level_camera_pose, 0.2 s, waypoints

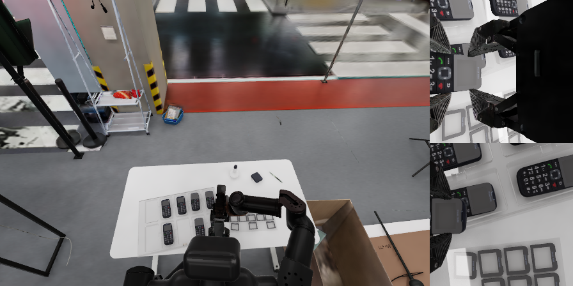R 36 1204 440, 1 100 2, 100 -1 -8, 47. L 34 1218 407, 5 70 71, 100 -1 -7, 54. Camera 1279, 1 76 65, 100 -1 0
R509801360501600502600499492047 L508804352505570571600499493054

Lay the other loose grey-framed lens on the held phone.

R509801360501600502600499492039 L509804352505570571600499493030
